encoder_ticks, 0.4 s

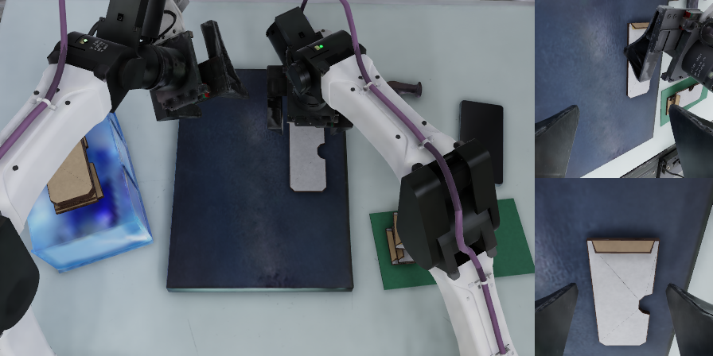R joints 31 139 125 -60 9 28, 445 -57 51, 32 0 -95, 2 -100 1, 83. L joints -18 109 95 -40 20 -34, 421 85 177, 42 -51 -75, 3 -82 57, 84. Camera -4 2 880, 39 1 -92, 2 -100 0
2397,3633,3466,1369,2154,2366,83,1840,3292,3128,1595,2281,1658,84

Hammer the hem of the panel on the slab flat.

2318,3526,3340,1404,2125,2256,70,1840,3292,3128,1595,2280,1658,84
